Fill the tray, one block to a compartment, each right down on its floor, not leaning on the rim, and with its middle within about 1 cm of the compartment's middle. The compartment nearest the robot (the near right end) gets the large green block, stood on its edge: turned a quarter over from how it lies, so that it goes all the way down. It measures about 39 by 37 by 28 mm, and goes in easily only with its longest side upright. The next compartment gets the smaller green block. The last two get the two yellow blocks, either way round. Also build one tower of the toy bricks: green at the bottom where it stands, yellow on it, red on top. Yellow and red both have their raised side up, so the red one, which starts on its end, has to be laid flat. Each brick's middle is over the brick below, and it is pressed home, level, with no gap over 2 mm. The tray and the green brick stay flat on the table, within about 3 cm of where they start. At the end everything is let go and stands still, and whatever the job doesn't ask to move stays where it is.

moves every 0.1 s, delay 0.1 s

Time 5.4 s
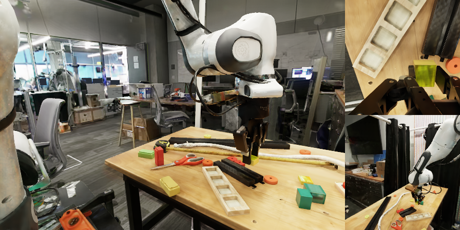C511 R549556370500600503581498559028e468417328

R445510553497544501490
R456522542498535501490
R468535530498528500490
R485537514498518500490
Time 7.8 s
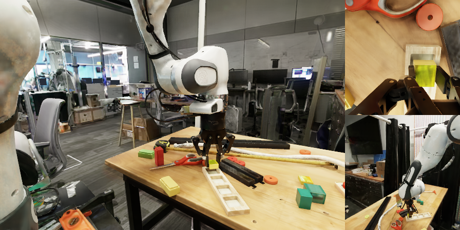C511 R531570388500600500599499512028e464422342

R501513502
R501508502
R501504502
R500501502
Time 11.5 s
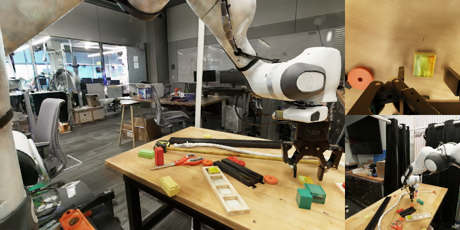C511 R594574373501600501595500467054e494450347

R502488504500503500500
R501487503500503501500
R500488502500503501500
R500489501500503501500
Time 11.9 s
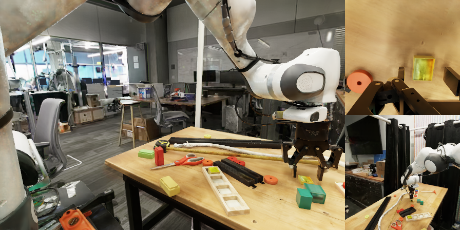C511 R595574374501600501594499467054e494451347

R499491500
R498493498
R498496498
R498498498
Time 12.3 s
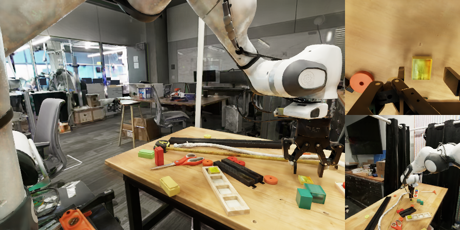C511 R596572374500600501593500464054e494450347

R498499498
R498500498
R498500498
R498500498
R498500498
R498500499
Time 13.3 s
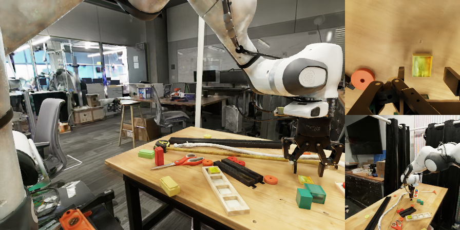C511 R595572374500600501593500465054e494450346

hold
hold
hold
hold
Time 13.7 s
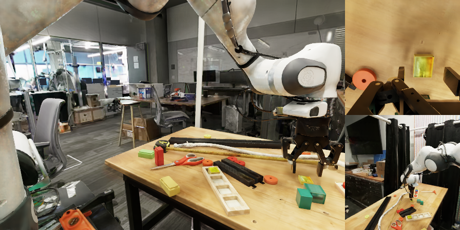C511 R595572374500600501594501465054e494450347

hold
R502506499
R502512499
R503517500
R504522501
R505520502500500499493
R505516503500500499493
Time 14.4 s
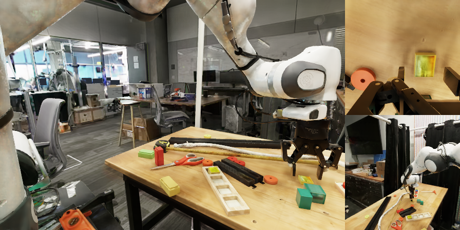C511 R594574373500600500593500464053e494450347

R506511504501500499488
R506508505501500499494
R506507506501500499488
R506507506501500499493
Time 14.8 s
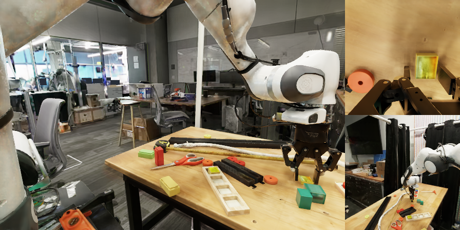C511 R594576372500600499594500465039e494451347

R506506505501500499461
R505505504501500500467
R504504503501500500470
R503504502501500500472
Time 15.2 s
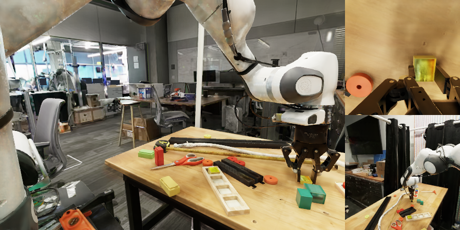C511 R595576374501600500594499465028e495452348

R501504500501500501472
R500504500501500501472
R499497499
R498490499
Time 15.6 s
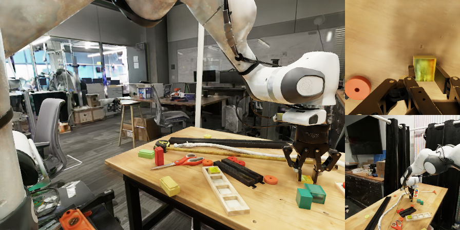C511 R596576374501600501593499464028e495453347

R488473499500497501490
R477456500500494501490
R452450500500489501490
R425449498499484501490
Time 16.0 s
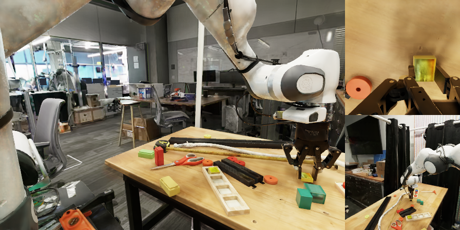C511 R596573375502600501594499465028e493450347

R403460496499479502490
R391471493499477501490
R386480490499476501490
R386485487499475501490
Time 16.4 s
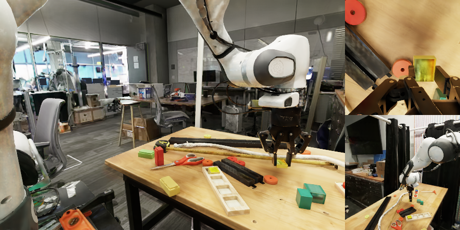C511 R576565379501600501598499482028e482436346

R389489486500476501490
R392491486501478501490
R410499486501482500490
R426506487502486500490
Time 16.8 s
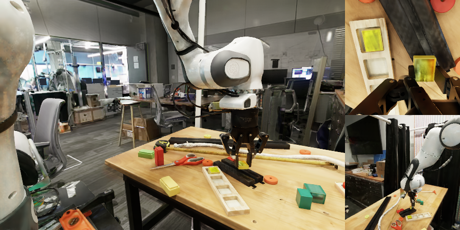C511 R548566379500600499600500501028e469425342

R451509488502490500490
R471509489501493500490
R484503491501495500490
R490498494501497500490
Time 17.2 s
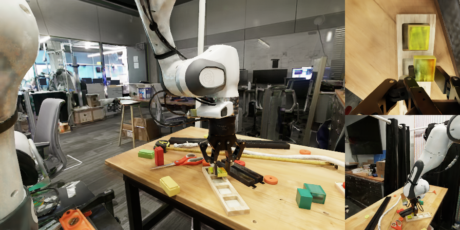C511 R535571377501600499600499509028e465421340

R493496495502497501490
R493496495502497501490
R493496495501497501490
R493495495501497500490
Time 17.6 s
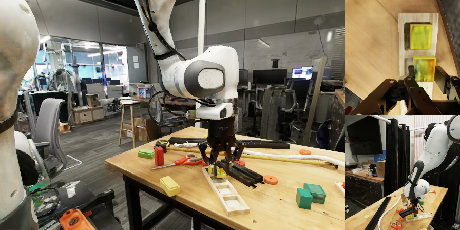C511 R534571377500600500600500509028e465421340

R493495496
R493495497
R494494498
R496495500
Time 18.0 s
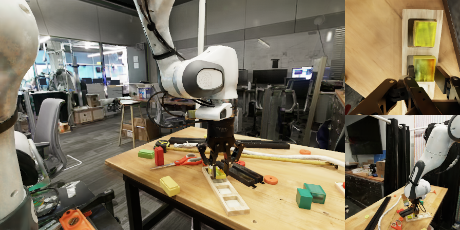C511 R533571376500600500599500511028e465421339

R498497501
hold
hold
R501502500
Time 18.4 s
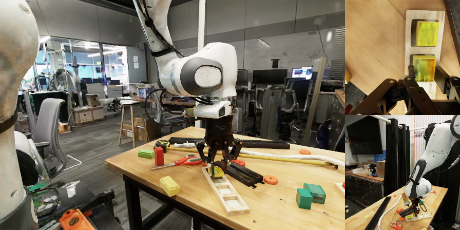C511 R532569376500600501599500512028e464419337

R502502499
R502501499
R503501499
R502502499
R502502499
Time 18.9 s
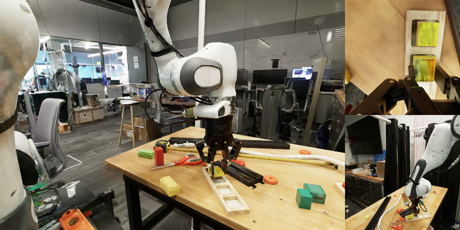C511 R532569376500600501599500512028e464420337

R501502500
R501502500
R502506498
R502511496
R502514496
R502515498
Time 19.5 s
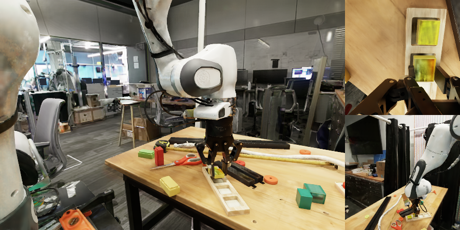C511 R532571375501600500599499512028e464420338

R501512500
R501507502
R501504503
R501503503
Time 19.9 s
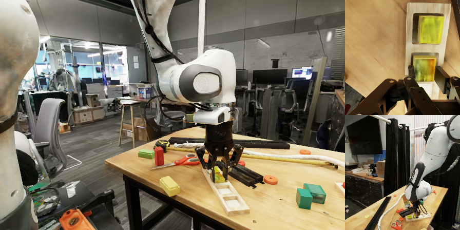C511 R532573374501600499599499511028e465421340

R501503503
R501503503
R501503503
R501503503
R501503503
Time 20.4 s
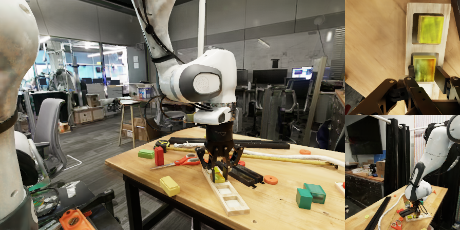C511 R532573374501600500599499511028e465421340

R501503503
R501503503
R501503502
R501503502
R501503502
R502501502
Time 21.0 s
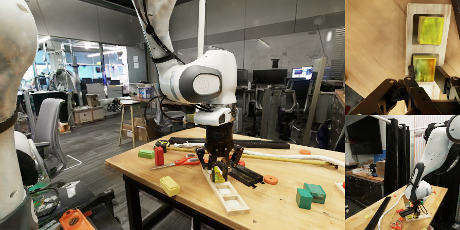C511 R532574375501600501599499512028e466422340

R501501501
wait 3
R501503501
R501504501502500500490
R501504501
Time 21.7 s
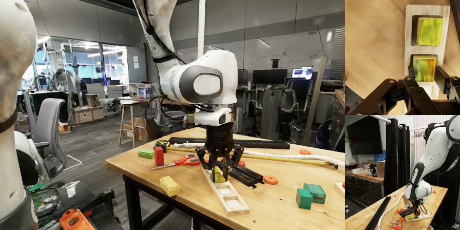C511 R533574375500600502599500511028e466422340

R501504500
R500504500
R500504500
R500504500
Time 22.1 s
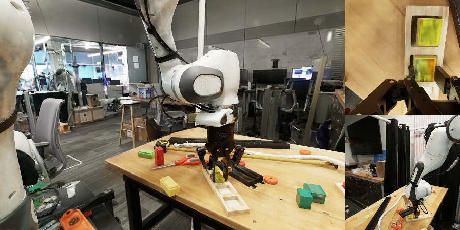C511 R533574375500600503599500511028e467422339

R500503500
R500503500
R500504500
R500504500
R500504500
R500504500
R500504500
R500504500
R500502500499500499514
R500501500499500499513
R500501500499500499513
R499501499499500500507
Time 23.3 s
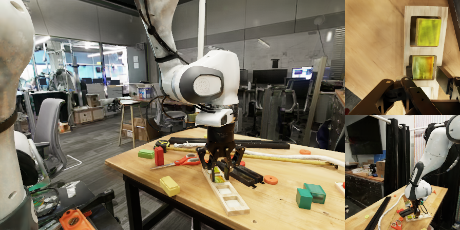C511 R533574375500600503599500512038e467422339

R498491499
R498482499
R506460497495504502521
R513438494490508504521
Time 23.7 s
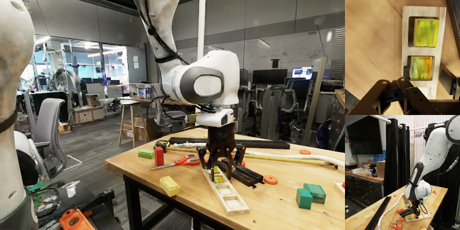C511 R534573375501600502599499512043e466422339

R536431490483514505519
R557433486478519506511
R576453480473522505500
R589473476468523504500
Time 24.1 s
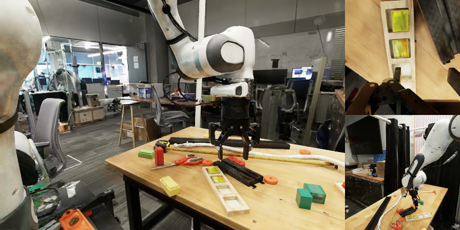C511 R544557373494599488600506500063e466421339

R594493476466521502500
R594505477465520500500
R590513478467516499500
R587511483471513497500
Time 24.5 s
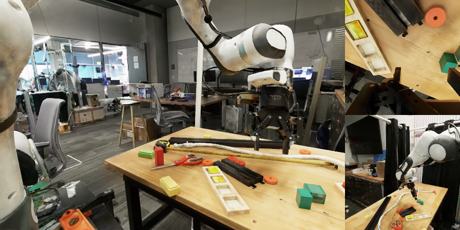C511 R567554365482592465597510477063e479438350

R570500495480508495500
R559498506487503493500
R543498509492502493500
R523500503493502495500
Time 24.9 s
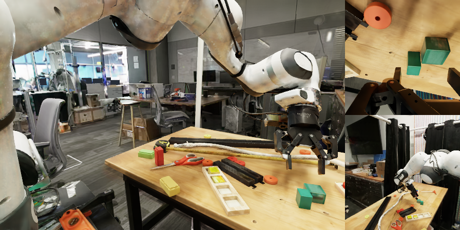C511 R584563360479584450595505469063e494463354

R513504496495503497500
R507499495496503498500
R504492497497503498500
R503486499498504498500
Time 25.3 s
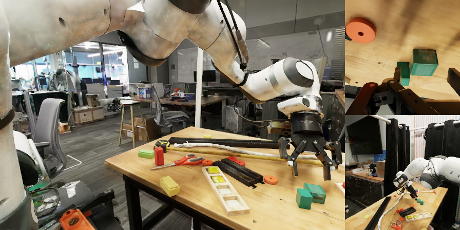C511 R588568360481583447595503470063e497471354

R502483500498504498500
R501482500498504498500
R501483499498504498500
R501485499498503498500
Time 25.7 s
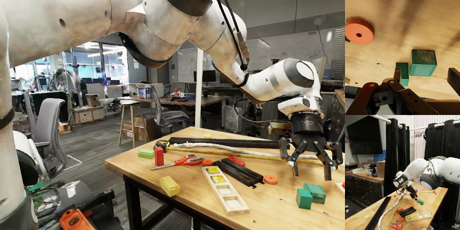C511 R589567360481583447595502469063e498471354

R501488498
R500491497
R499494497
R499497497
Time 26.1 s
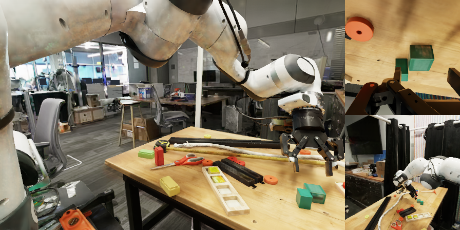C511 R589565360481582447594500466063e498471354

R498499498
R498500499
R498501499
R497501499
R498501499
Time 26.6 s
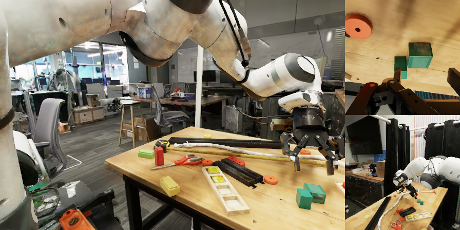C511 R589564360481582446594500466063e498471353

hold
hold
hold
hold
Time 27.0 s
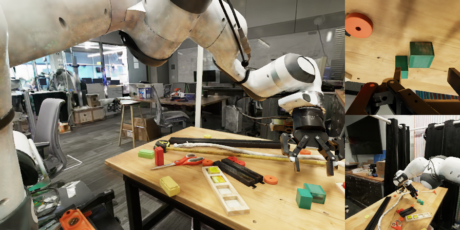C511 R589564359480582446594500466063e498471354

hold
hold
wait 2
R501507498501500499496
R501513496
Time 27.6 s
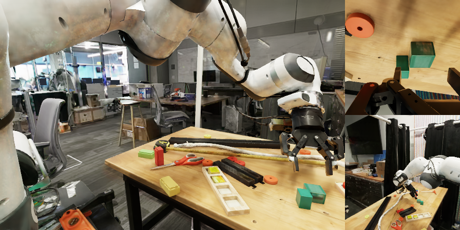C511 R589564359481582446594500466063e497470354

R499522493
R497529491
R496531493500501501500
R497530495
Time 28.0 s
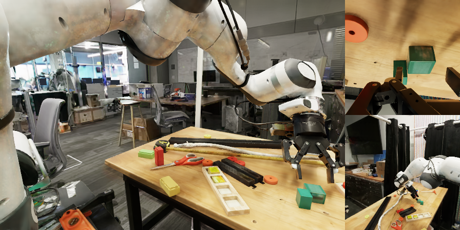C511 R588569357481582446594500466059e497470354

R499522498
R501516501
R502510503501501499490
R503507504502502499490
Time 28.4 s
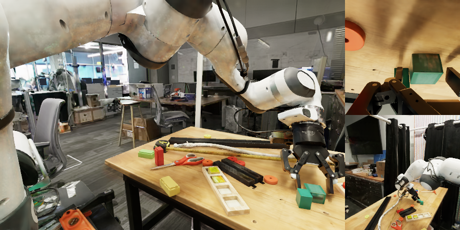C511 R587574355481581445594500467058e497472354

R502506504502502499485
R502507504502501500493
R502506502501501500460
R502504501501501500460
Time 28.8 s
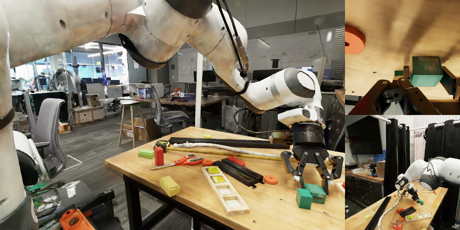C511 R587575356481582446594500466040e498472354

R503503501500500500461
R503503501500500500463
R502503501500500500463
R501503501500500500463
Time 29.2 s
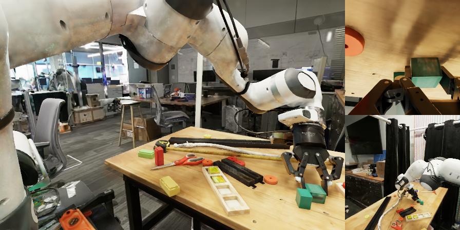C511 R588575356481582447594500466038e498473354

R500495500
R499488500
R499470500503495507490
R498452500507490513490
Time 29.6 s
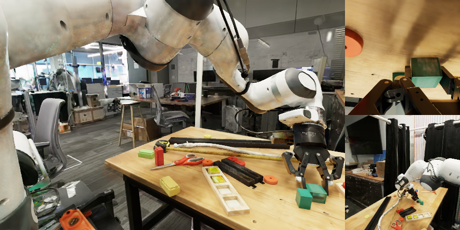C511 R588575356481583447594500466038e498473354

R495434499513481523490
R492422499519476530490
R484421499523472534490
R478425498526470535490
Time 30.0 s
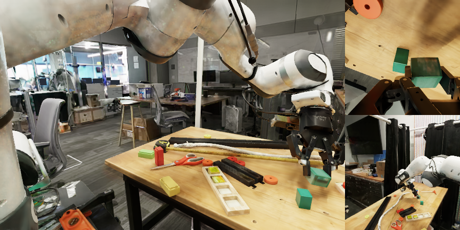C511 R588558356471584454596526487038e501467349

R467437496528468534490
R458447496529468533490
R448460496530468532490
R439469495531468531490
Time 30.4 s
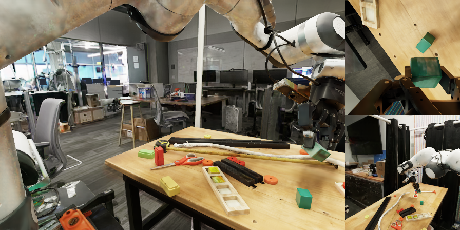C511 R583545356458584465584550521038e503459342

R433478493533468530490
R430482492534469530490
R427485490536470528490
R426487489538471527490
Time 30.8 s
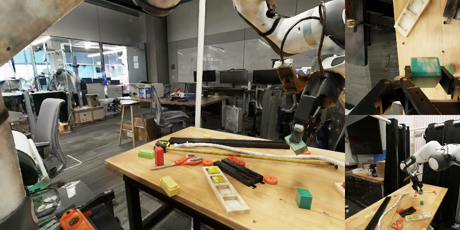C511 R570541356444579476555557561038e501450337

R425491488539471525490
R425494488540472524490
R427505489542473522490
R430516490543475520490
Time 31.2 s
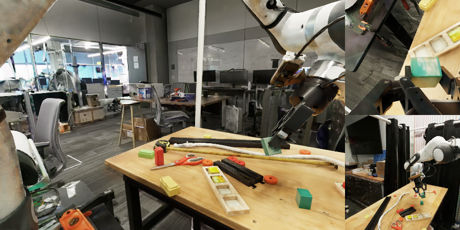C511 R554542354430570487521537590038e499442331

R440533490543477517490
R449546490543478516490
R462550492532484511490
R475551494522489507490
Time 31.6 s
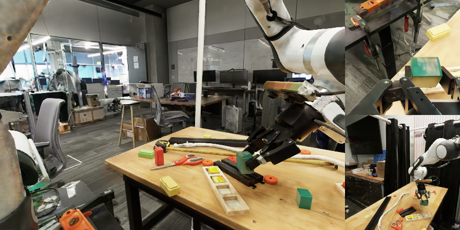C511 R539552353420560498496497600038e501441327

R484540496512493504490
R489527498506495502490
R492512499503496500490
R495501499502497499490
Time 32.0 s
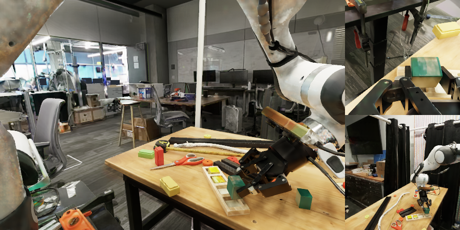C511 R535566352417555502491484598038e505447326

R497496498502497499490
R497494497
R496495497
R495495496
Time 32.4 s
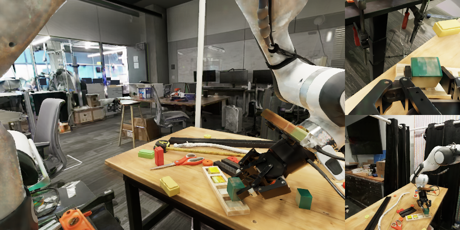C511 R536567352417556502490483598038e506448326

R494495496
R494495496
R494495496
R495496497
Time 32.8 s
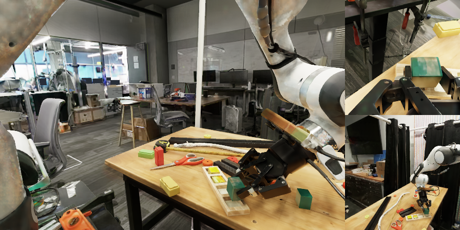C511 R535566352417556502489481598038e505448326

R496497497
R498499497
R499500497
R501502498
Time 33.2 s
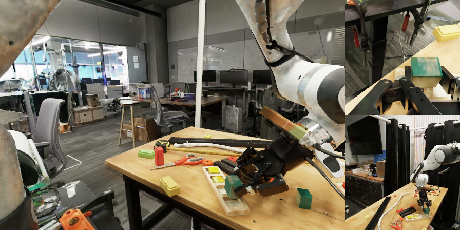C511 R534565352417555501489482598038e504446326

R501502499
R502502499
R502502500
R501501500
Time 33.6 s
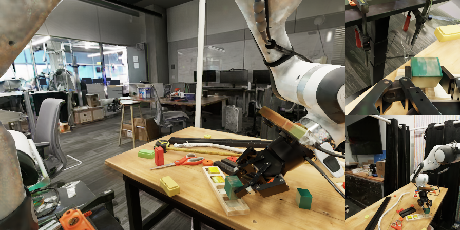C511 R534565351417556500488482598038e504446327

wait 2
R501505501499501500490
R501508501
R501511501
R500513501
R500513501
R500513502
